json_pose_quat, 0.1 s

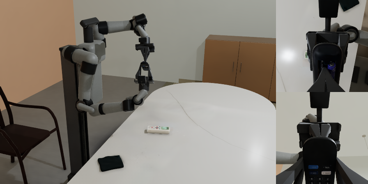R 403 -139 387, -13 46 88, 98 19 4, 42. L 401 -124 413, 19 -52 -83, -97 -23 -9, 0. Camera 918 -1652 822, -32 88 -34, 94 34 0
{"right": {"position": [0.403, -0.139, 0.387], "rotation": [0.745, -0.139, -0.201, -0.621], "gripper": 0.042}, "left": {"position": [0.401, -0.124, 0.413], "rotation": [0.145, 0.742, -0.605, 0.249], "gripper": 0.000}}

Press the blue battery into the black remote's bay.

{"right": {"position": [0.400, -0.136, 0.392], "rotation": [0.748, -0.133, -0.207, -0.617], "gripper": 0.028}, "left": {"position": [0.392, -0.121, 0.422], "rotation": [0.155, 0.739, -0.610, 0.238]}}
